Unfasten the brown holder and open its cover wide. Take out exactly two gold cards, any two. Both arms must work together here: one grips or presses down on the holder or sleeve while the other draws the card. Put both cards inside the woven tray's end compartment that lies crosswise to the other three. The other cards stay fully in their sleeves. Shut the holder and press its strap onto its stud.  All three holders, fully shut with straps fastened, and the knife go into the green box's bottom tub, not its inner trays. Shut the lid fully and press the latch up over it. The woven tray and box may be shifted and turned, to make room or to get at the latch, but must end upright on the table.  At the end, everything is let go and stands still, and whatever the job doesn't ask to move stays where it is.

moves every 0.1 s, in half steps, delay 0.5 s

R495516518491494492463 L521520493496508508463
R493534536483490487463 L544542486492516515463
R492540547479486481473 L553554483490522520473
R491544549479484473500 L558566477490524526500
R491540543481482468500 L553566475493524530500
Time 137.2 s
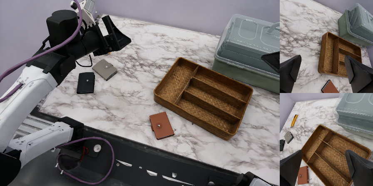C559 R596596339476526594590541512083 L480608368557526578573442465082

R491532537486482469500 L548558472496524527500
R488538535483480468500 L546560468497526528500
R488544535483480468500 L544562467497526528500
R487538532484480469500 L542558467498524528500
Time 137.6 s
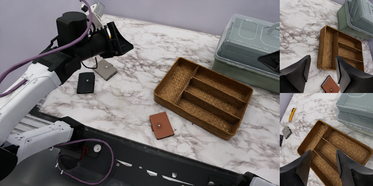C559 R594602345472535589591540513046 L486613366562532572573444462046

R485542530484476469500 L542560461498526528500
R483542526483476468500 L540562460499526530500
R485534524486476471500 L534554464500524527500
R480540521486474471500 L533560458501526529500
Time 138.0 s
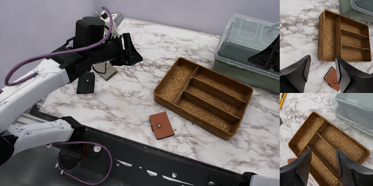C559 R590610352468549581593531519046 L496623361566544560574452453046

R480544521484472469500 L531560454501528529500
R483536518487476473500 L527548460504524524500
R478540518486472471500 L525554454502528527500
R477544514484470471500 L524556450505528530500
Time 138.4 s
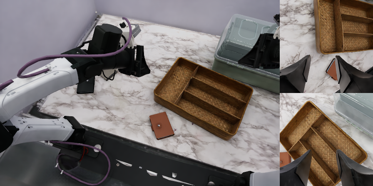C559 R586618357465561571594522527046 L503632354568554549573461444046

R483532512488472475500 L519550456504526526500
R479538513488470475500 L518554450505528528500
R476544510485468473500 L516554451505530528500
R480532509488472476500 L512544458505524523500
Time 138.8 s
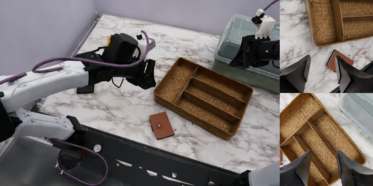C559 R582626360464571561592515536046 L508640347567563540569469434046

R475538508486468475500 L512550448507530527500
R476542504485464473500 L510550446509532529500
R482530502489470478500 L507540456507526523500
R475538500486466477500 L503544451508530525500
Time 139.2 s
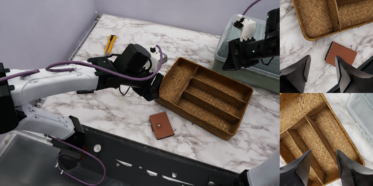C559 R578633362465579551588509547046 L512648339563571532562478425046

R473540496484466476500 L501542451508530525500
R481530500489470478500 L502536460509526522500
R480532498488470481500 L498538456507528523500
R485528492488472483500 L497530465509524520500
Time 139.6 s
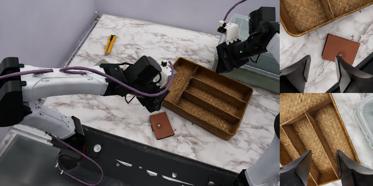C559 R573639364467586540580504560046 L515656330558578522551486415046

R486522496490472482500 L498526467508522518500
R484520497491474484500 L498522469507522517500
R484518495491476486500 L499512484506514511500
R487516494492478488500 L501502496506508504500
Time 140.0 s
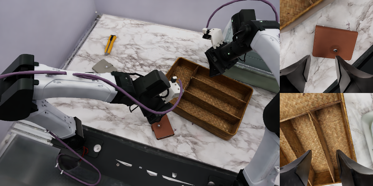C559 R569646364469591529572502570046 L515662322552584517541493409046

R492514494492480488500 L503496501505504503500
R492514494493480490500 L503496501
R490514495493482490500 L504496501
R489514493491482490500 L504496501
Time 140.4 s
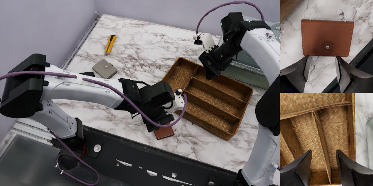C559 R566650364473594522564501577046 L515666317547587514531498405046

R490510495493484492500 L504496501
R494506496494486494500 L504494501
R498502494496490495500 L506492500
R500498494497492497500 L506492500
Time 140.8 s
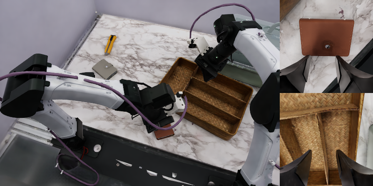C559 R565652363475595518559500581046 L515666317547587515531499405046

R499496496497494497500 L504496501
R499496496497494497500
R499496496
R498498494
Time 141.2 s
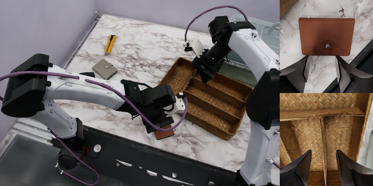C559 R564655363477596514554501584046 L515666317546588515530501404046

R498500494
R499502496
hold
hold
